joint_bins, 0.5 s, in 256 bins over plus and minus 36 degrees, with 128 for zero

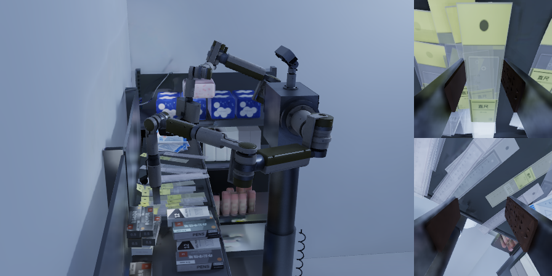R joints 22 88 -78 -74 -92 -134, 473 -29 145, 11 3 -99, 50 -86 3, 54. L joints -5 62 -66 -95 96 -41, 608 340 27, -3 0 -100, 5 -100 0, 40. Camera 566 1774 793, -10 -93 -34, -99 11 0

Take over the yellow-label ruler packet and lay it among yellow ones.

128 128 128 128 128 128 165 129 128 128 129 127 128 87
